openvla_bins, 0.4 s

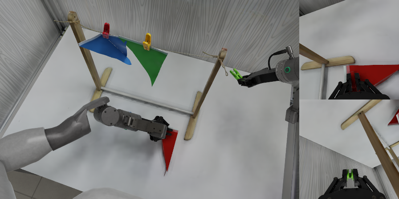R 291 -61 703, -37 5 93, -82 45 -35, 13. L 73 119 825, 82 28 50, -26 96 -11, 8. Camera 897, 0 -40 -92

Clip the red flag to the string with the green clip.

123 98 104 121 128 185 31 130 114 104 155 142 124 0
